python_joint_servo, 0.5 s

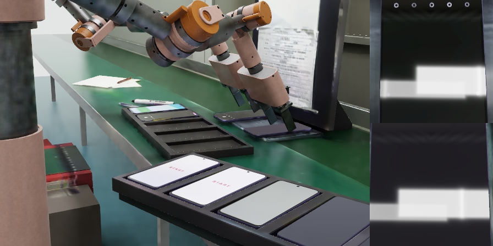R joints 152 -100 -131 -42 15 74 36, 669 -80 34, 49 0 -87, 0 -100 0, 78. L joints -130 -100 148 -60 -4 75 -58, 669 97 48, 50 0 -87, 0 -100 0, 78. Camera -8 -1112 330, 36 90 -24, 93 -37 0
right.servo_j([2.661, -1.739, -2.291, -0.731, 0.264, 1.285, 0.623])
right.gripper.move(0.078)
left.servo_j([-2.277, -1.747, 2.584, -1.054, -0.066, 1.302, -1.007])
left.gripper.move(0.078)

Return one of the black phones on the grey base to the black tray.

right.servo_j([2.682, -1.704, -2.264, -0.840, 0.279, 1.396, 0.608])
left.servo_j([-2.276, -1.749, 2.585, -1.050, -0.065, 1.300, -1.008])
